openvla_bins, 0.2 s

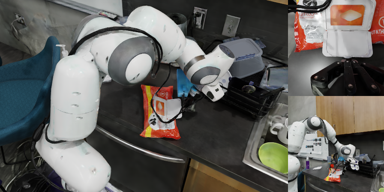R 169 62 1096, -35 64 69, 6 -72 69, 1. Camera 1014, 0 -68 -74

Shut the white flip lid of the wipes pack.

118 117 116 128 129 128 1
